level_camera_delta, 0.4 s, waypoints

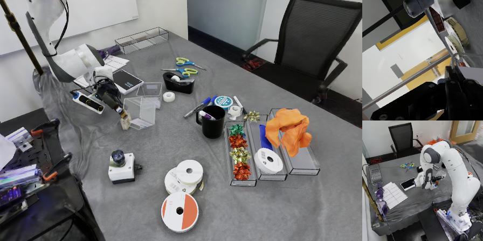R -229 505 583, 58 14 -81, 37 83 41, 3. Camera 612, -3 68 73, 100 5 0

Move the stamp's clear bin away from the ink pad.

R526463499506492535498
